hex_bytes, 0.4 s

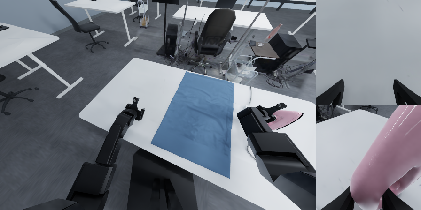R 687 523 225, 92 37 11, 16 -11 -98, 34. L -132 523 287, 22 62 75, 92 11 -37, 64. Base. Camera 590, -1 86 51, 100 1 0

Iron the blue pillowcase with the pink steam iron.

7ED8A77C28267537B9FFF8008008008008008005C1800800800
